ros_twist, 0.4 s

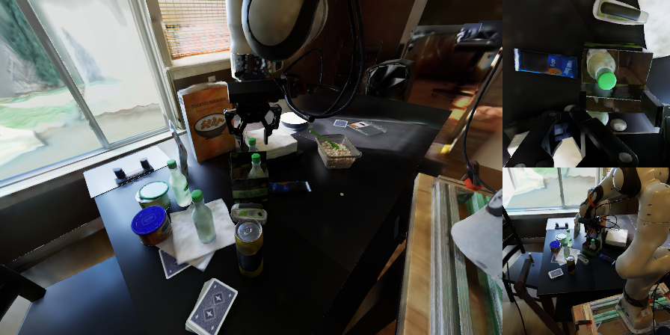R 530 55 207, 1 -2 -100, 70 72 0, 60. Camera 255 426 467, 49 -63 -60, -81 -59 -4

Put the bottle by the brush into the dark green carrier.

twist: {linear: {x: 0.000, y: 0.001, z: 0.061}, angular: {x: 0.01, y: -0.01, z: -0.01}}
gripper: {position: 0.085}
